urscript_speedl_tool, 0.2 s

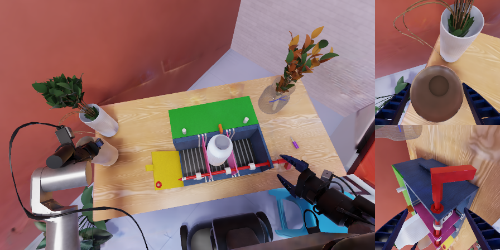R 330 732 102, -44 58 69, 10 79 -60, 101. L -441 686 183, -33 80 51, 84 0 54, 89. Camera 895, -5 93 37, 100 5 0

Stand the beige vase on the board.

speedl(in_tool([0.000, 0.000, 0.000, 0.00, 0.00, 0.00]), a=5) # right
rq_move(1) # right
speedl(in_tool([0.004, -0.001, -0.006, 0.00, 0.00, 0.00]), a=5) # left
rq_move(135) # left
